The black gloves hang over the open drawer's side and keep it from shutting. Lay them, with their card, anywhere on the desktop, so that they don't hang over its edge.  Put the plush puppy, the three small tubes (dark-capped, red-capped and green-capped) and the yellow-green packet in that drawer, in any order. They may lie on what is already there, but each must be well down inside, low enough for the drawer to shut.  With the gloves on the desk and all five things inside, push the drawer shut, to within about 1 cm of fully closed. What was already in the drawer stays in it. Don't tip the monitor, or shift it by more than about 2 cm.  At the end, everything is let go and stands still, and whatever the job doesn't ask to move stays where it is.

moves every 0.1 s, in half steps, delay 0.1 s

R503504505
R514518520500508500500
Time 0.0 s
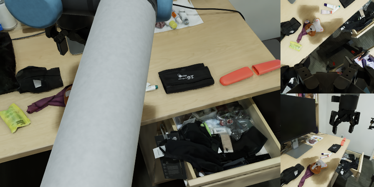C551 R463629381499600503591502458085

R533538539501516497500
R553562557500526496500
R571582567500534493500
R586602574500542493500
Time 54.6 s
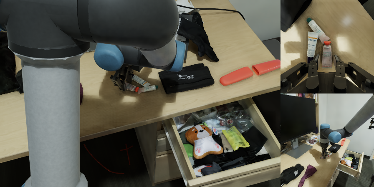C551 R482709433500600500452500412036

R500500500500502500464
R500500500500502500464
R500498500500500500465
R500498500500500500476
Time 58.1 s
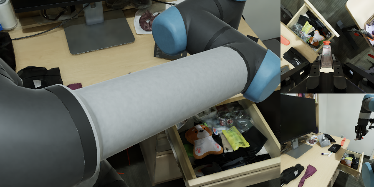C551 R534658383500600500451500413022

R573544547500520500490
R593564561500526500490
R609588570500530500490
R620610572500534500490
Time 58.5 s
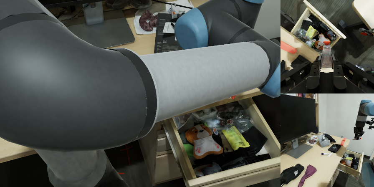C551 R547666392500600500440500420022

R625634572500536500490
R624656566500540500490
R617676558500540500490
R608688547500540500490
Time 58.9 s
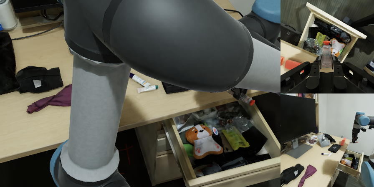C551 R569691406500600500424500436022

R593696538500538500490
R575696525498538501490
R559690513498534501490
R544672504498530501490
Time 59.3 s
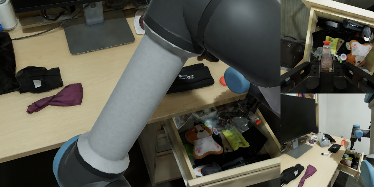C551 R585725413500600500411500455022

R528646497500524500490
R517612494500520500490
R509570492500512500490
R506532494501506502490
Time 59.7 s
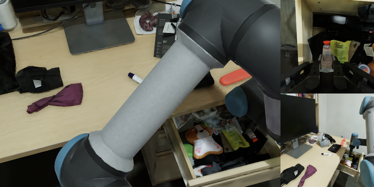C551 R590750413500600500405500469022

R501510495
R501504497
R501504497
R500506496
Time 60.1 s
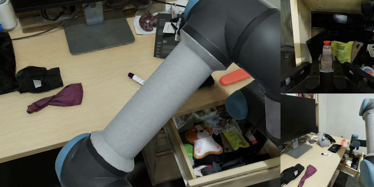C551 R591752413500600500405500470022

R500506496
R500504496
hold
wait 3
R500500500500500500516
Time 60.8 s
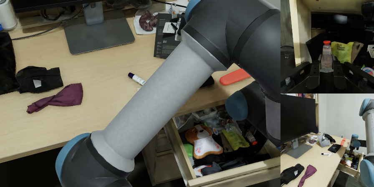C551 R591752412500600500405500470022

R500500500500500500516
R500500500500500500516
R500500500500500500510
R500488500
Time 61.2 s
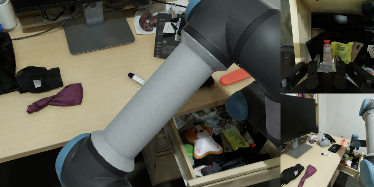C551 R591752412500600500405500470038

R500476500
R498452501
R498436501
R485410495
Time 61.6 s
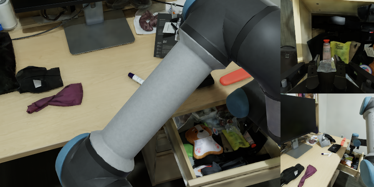C551 R590748412499600500405499470038

R473396490
R461386489
R456388489
R453388488
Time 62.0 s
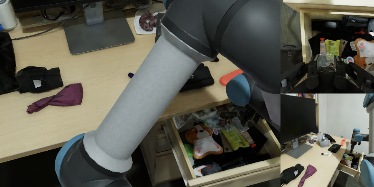C551 R586730410499600500404499470038

R453390488
R453390488
R452390487
R452388487
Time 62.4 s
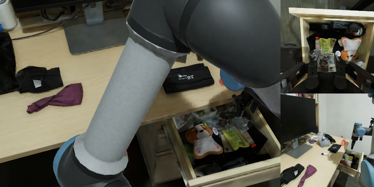C551 R577711407499600500404499470038

R452390487
R468428494
R486468499
R498496504
